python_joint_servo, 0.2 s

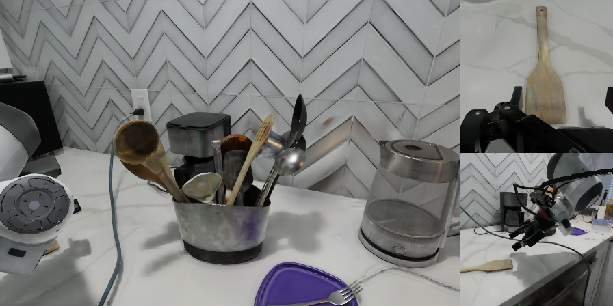R joints 5 -23 0 -160 80 127 49, 393 198 84, 20 82 -54, 97 -22 2, 87. Camera 224 -418 436, 78 50 -38, 54 -84 -2
arm.servo_j([0.095, -0.406, 0.001, -2.791, 1.389, 2.210, 0.857])
arm.gripper.move(0.087)

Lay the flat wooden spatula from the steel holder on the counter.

arm.servo_j([0.060, -0.543, -0.027, -2.821, 1.284, 2.138, 0.986])
